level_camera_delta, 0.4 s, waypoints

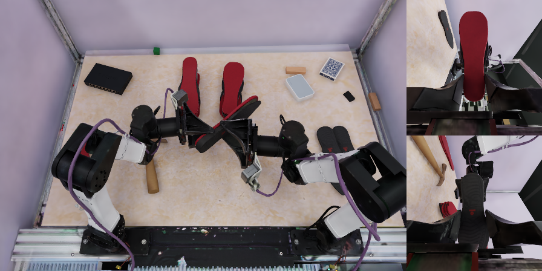R 33 758 432, -100 0 10, 0 -100 -1, 64. L -8 760 428, 100 -3 9, -3 -100 -2, 54. Camera 956, -3 87 49, 100 3 0

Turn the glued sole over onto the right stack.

R500500499501500500524 L500501501500500501476
